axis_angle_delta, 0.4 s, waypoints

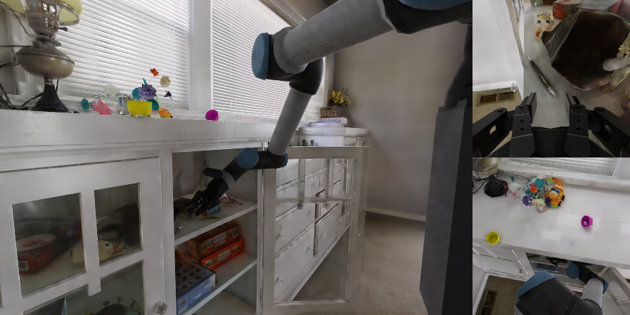R 729 -152 59, 27 80 -53, 95 -32 0, 37. Camera 188 500 352, 48 -87 -11, -87 -49 0

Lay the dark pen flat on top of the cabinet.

position: 0.5 3.7 -1.4; rotation: 0.27 -0.12 0.96 4.1; gripper: 3.7
